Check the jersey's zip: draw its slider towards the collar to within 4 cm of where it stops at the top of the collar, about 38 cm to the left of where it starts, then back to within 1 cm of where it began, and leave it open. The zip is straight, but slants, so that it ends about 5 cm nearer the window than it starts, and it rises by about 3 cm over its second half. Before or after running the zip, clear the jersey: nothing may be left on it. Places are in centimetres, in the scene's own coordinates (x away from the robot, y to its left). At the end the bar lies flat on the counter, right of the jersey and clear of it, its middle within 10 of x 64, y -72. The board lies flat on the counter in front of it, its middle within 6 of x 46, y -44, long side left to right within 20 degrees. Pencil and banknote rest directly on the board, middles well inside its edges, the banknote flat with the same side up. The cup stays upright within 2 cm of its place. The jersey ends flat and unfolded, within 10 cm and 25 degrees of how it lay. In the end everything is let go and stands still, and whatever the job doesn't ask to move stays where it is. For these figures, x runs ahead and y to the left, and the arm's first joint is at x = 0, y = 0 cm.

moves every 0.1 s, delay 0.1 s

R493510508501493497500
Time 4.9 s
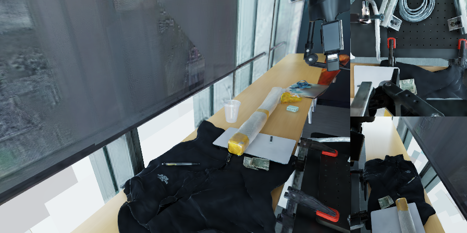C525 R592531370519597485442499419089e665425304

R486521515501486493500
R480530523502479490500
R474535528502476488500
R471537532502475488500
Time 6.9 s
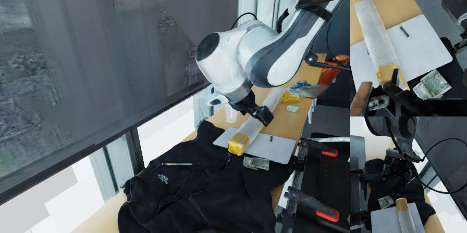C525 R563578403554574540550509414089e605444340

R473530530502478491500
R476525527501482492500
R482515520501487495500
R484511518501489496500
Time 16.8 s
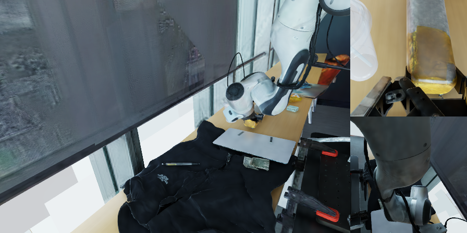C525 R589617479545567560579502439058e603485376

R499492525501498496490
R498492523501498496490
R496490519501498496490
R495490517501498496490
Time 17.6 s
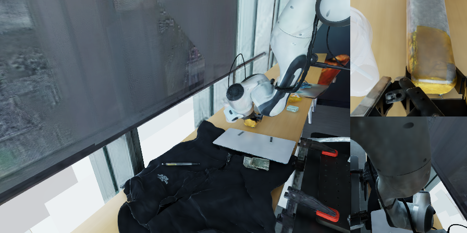C525 R591619485545566560578503438058e604490379

R496498510500497495518
R496498509500497495518
R495497508500497495512
R492494508500497496500
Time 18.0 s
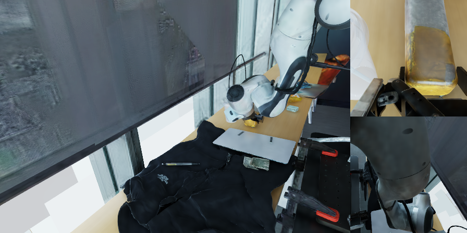C525 R593620486546566560578503437074e604491379

R490491508500497496500
R491490506500497496500
R494492503500498496500
R497495500500498497500
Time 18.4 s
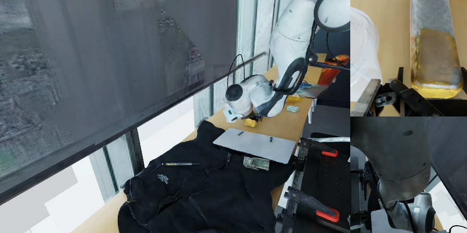C525 R591619488545566561579502439076e604492379

R499497499
hold
hold
hold
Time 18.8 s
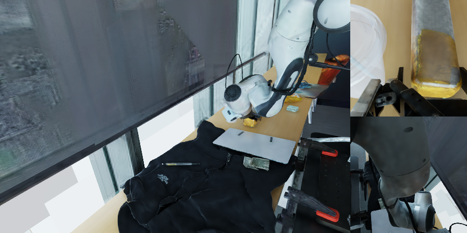C525 R590618488546564561580500440076e603492378

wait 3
R495489490
R489479481
R484469472
R482462463499500499500
R485464455496497497460
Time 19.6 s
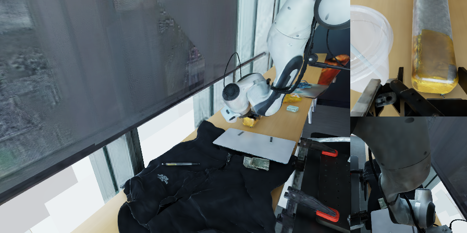C525 R587615486546564562581500441076e601489376

R490469448494495496460
R498479443490490493460
R504486440487486490460
R507490439486483488463
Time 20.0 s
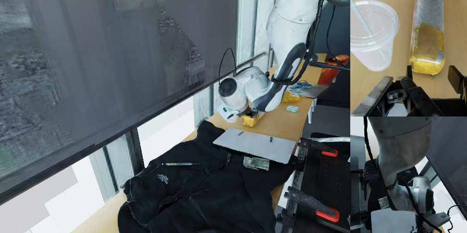C525 R582608475545564562584493446050e599479370

R506492439485481488472
R505492439485480488481
R503491439485480488490
R502491440484479488500
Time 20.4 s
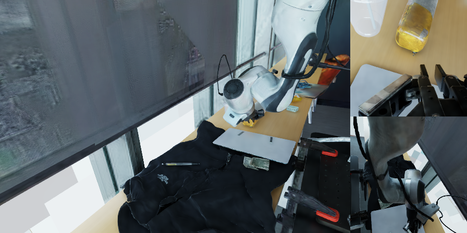C525 R582607460544566561589474463017e598471366

R501491440484479489500
R501490441485479489500
R501490441485479489500
R501491441485478489500
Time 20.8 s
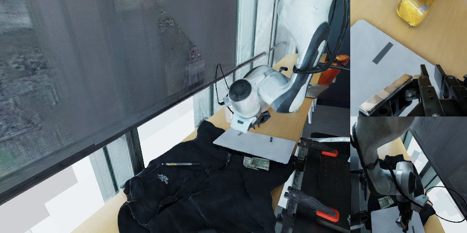C525 R582607445542569559590458485017e599464361

R501491442485478489500
R501490442485478489500
R501490443485479489500
R501490444485479489500
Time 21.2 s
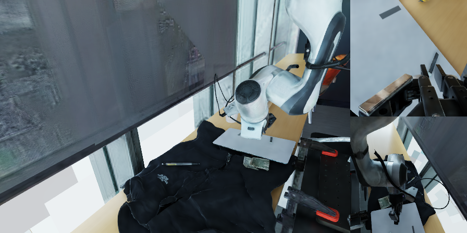C525 R582607430540572556584446509017e600458357

R502489444485479488500
R502489444486479488500
R503489443486480488500
R504489443486480487500
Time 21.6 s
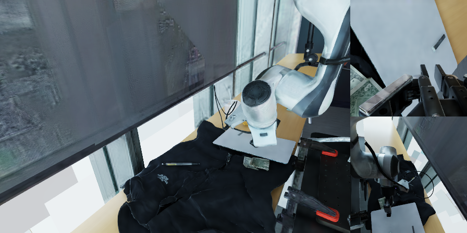C525 R581607415538575553572440533017e601454353

R504488446487481488500
R504488459490486491500
R504492465491488492500
R504495470492490493500
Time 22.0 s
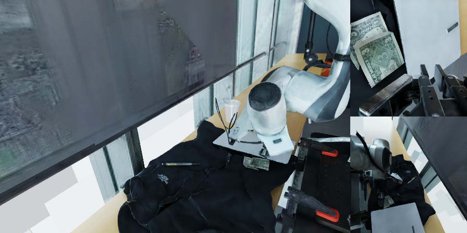C525 R581607402538577551558437552017e602450349

R504497473493491494500
R503501479495494496500
R503504486497496498500
R502506491
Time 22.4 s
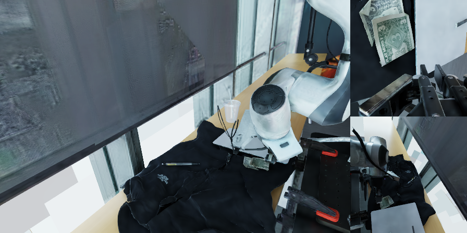C525 R581608396538578549550438560017e602450348

R502508493
R501510494
R499511495
R497511496
